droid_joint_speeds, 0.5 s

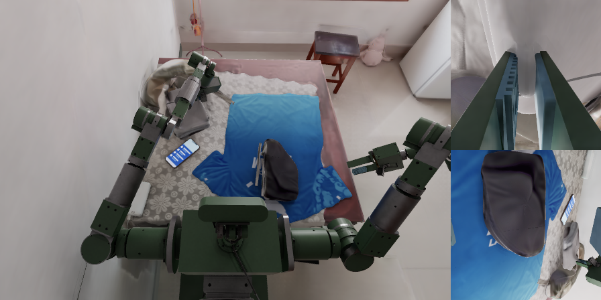R joints 55 76 -137 -102 -138 96 108, 275 -476 235, -3 79 -61, -4 61 79, 82. L joints 159 -112 -79 -26 2 -74 -42, 692 143 136, 28 27 -92, -41 90 14, 9. Camera -115 30 1073, 48 -2 -88, 0 -100 2

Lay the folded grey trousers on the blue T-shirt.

[0.00, 0.00, 0.00, 0.00, 0.00, 0.00, 0.00, 0.04, -0.15, 0.12, -0.13, 0.04, 0.11, -0.15, 0.10, 1.00]
